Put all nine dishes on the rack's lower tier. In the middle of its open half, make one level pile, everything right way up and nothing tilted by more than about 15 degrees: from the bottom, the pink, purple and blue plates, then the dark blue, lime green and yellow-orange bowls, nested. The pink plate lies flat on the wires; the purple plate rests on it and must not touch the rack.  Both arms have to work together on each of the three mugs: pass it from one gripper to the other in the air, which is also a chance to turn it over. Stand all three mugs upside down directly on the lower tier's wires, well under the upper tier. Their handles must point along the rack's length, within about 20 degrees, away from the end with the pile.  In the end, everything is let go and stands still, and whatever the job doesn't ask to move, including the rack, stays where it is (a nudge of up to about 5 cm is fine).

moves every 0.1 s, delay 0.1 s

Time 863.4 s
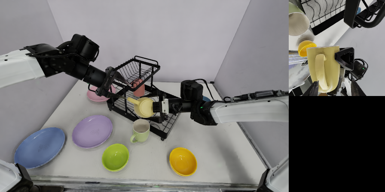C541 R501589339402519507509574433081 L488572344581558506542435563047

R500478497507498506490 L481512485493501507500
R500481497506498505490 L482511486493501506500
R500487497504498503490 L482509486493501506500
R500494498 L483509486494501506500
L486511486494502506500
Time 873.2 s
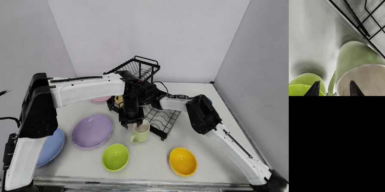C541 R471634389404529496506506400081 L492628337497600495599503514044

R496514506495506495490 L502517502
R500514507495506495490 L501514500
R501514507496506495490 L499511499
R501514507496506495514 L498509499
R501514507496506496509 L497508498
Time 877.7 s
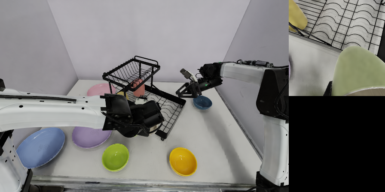C541 R547602374411543487486446417090 L502612333509576564597507477006

R506484476463514494500 L521449538536501488495
R504482477464514493505 L521447538535500487495
R503482476464513493505 L521446538535499487495
R502483477464513493500 L521448537534498487495
R501483476464513493500 L519450537533497487495
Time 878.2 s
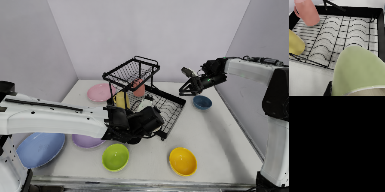C541 R549597371412545487471424442094 L508611341517557580594515469006

R499484474464513493500 L518454537532495488495
R498483473465512493500 L516457536531494488495
R497483473465512493500 L515456533529494488495
R496484474465512493500 L514453530528494487495
R494487474465512493500 L513449527526494486495
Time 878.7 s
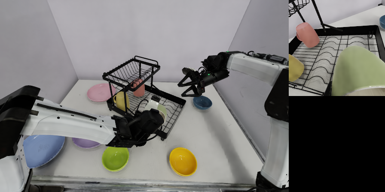C541 R548593367412546485460414470094 L513612349520539590592524469005

R491490473464512492500 L512447525525494484495
R488496474469510493500 L508449520521494484495
R487499476474507494500 L504451516518494483495
R488502479479505495500 L501452513514494483495
R491504482483504496500 L500452511512494483495
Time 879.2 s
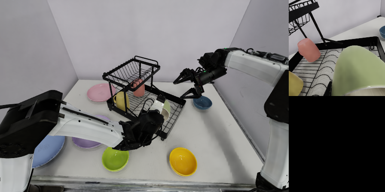C541 R542590361414547481452412502094 L518610354522522595591531472005

R495504485487503497500 L498456510510494483495
R496505487490502498500 L498459510509494484495
R496507487492501498500 L499461510509494484495
R495508486493501498500 L499461510509495484495
R494510484493500498500 L500460510509495483495
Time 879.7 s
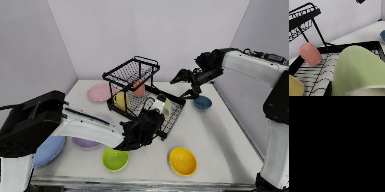C541 R539591361414547481451413509094 L519609355522519596591532473005

R497508485494500498500 L500458509509495483495
R500505486495500499500 L499458509508495482495
R502504487495500499500 L499458508508495482495
R503504487494500499500 L499458508507495482495
R503504487494500498500 L499459508507495482495
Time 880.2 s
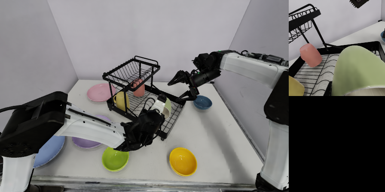C541 R538592360414547481451413509094 L519608355522517596591532474005

R503504486494500498500 L499461507507495483495
R503503487495500498500 L500464506506496484495
R502502490496500499500 L501470503505498487495
R501501493497500499500 L502480500503500491495
R501502496 L502488499502501494495
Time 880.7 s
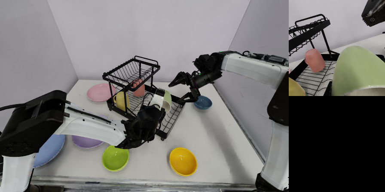C541 R538592358414547480450414512094 L518600358518510598595523480005

R500502498 L502492499501502497495
L502494499
L502496498
L502497499
L501498499
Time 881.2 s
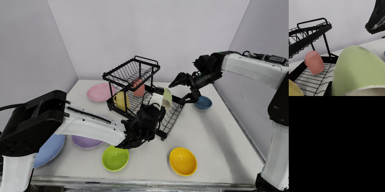C541 R538593357414547479450415513094 L519599358518508598596520481005

L501497499
L501498499
L501498499
L500498499
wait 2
L499502500
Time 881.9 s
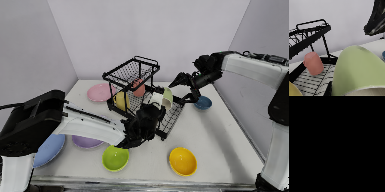C541 R538593357414547479450415513094 L519597358519508598596519479005

L499504500
L500505500
L500505500
R498501499500501500500 L500505500
R495501496500502501500 L500504500
R493502495500503501500 L500504500
R492499494502504501500 L500504500
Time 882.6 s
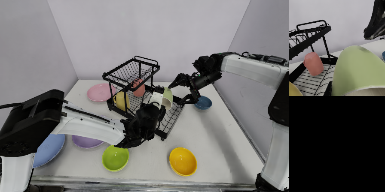C541 R538595355415547478449416517094 L519597358519508598596520479005

R489495497504503502500 L500503500
R487496500505502502500 L500503500
R480501501505502502500 L500503500
R475508501504501502500 L500503500
R475510500503501501500 L500503500
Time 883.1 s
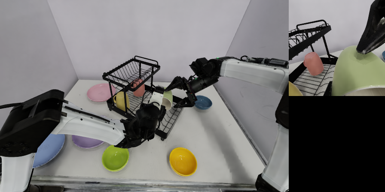C541 R533596353414547479450415518094 L519597358519508598596520479005

R476505503504501502500 L499503500
R482503505505502502500 L500502500
R486503506504502502500 L500502500
R492502505504502501500 L500502500
R495499506504502501500 L500502500
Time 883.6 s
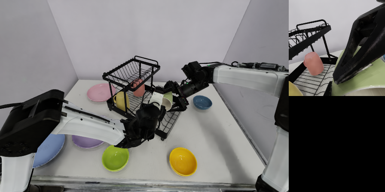C541 R525600352414547480450415517094 L519597358519508598596520479005

R497498505503501501500 L500502500
R499498504503501501500 L500502500
R499498503503500502500
R498498503503500502500 L500502500
R499498502503500501460
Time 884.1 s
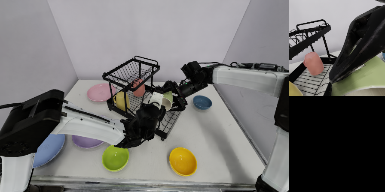C541 R525601353414547481450415517094 L519597358519508598596520479005

R499497501502500501460
R500498500501500501460
R500498500501500500460
R500498500501500500460
R500498500501500500460
